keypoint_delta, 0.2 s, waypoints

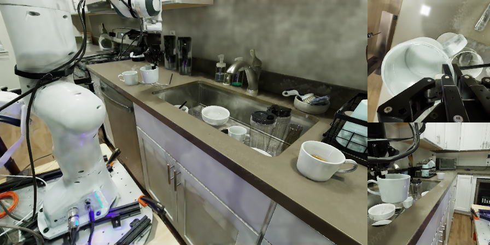R -152 213 938, -3 100 -7, 53 8 84, 8. Camera 349, 0 50 87, 100 0 0

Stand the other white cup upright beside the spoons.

R475503541495499500489500486
